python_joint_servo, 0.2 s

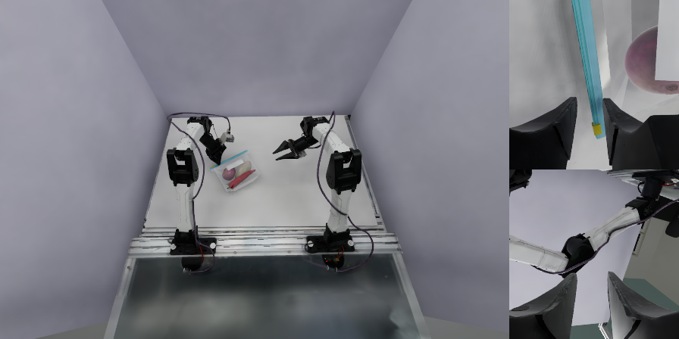R joints 10 121 106 -80 -59 65, 349 -80 204, -21 83 -52, -89 -39 -26, 30. L joints -5 139 125 -83 29 60, 422 216 58, -14 -48 -87, -86 -37 35, 26. Camera -152 13 951, 50 1 -87, -1 -100 -2
right.servo_j([0.171, 2.119, 1.848, -1.396, -1.023, 1.138])
right.gripper.move(0.030)
left.servo_j([-0.083, 2.423, 2.185, -1.446, 0.505, 1.040])
left.gripper.move(0.026)

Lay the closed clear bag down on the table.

left.servo_j([-0.068, 2.337, 2.233, -1.488, 0.462, 1.055])
